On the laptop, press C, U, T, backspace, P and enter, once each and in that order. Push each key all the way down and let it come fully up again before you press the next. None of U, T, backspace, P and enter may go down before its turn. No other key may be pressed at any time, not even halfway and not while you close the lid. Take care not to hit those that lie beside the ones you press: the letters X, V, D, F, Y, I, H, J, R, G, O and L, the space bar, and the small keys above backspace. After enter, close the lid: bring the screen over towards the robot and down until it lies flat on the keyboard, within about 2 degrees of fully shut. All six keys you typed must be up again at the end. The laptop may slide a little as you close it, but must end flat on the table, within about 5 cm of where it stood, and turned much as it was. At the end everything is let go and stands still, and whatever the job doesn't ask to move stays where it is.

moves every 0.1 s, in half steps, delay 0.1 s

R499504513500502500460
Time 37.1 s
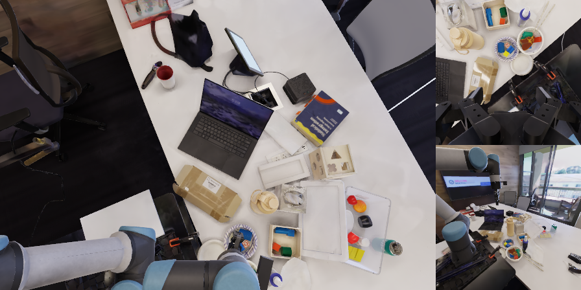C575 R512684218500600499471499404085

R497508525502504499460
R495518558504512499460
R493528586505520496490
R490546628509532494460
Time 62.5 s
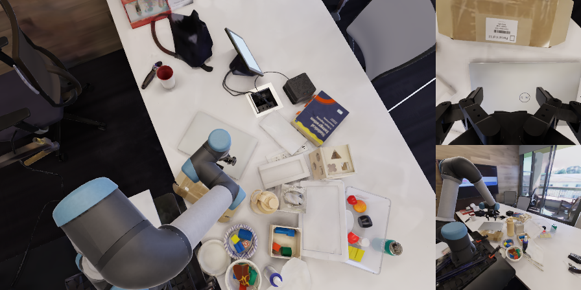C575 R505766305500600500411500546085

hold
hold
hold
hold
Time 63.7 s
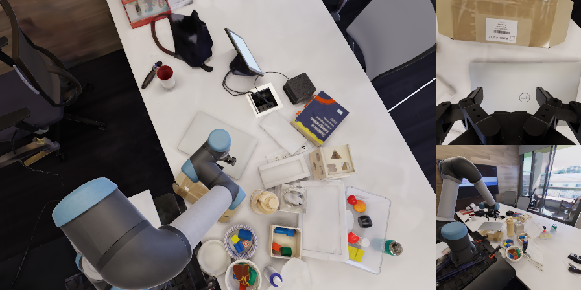C575 R505766305500600500411500546085

done
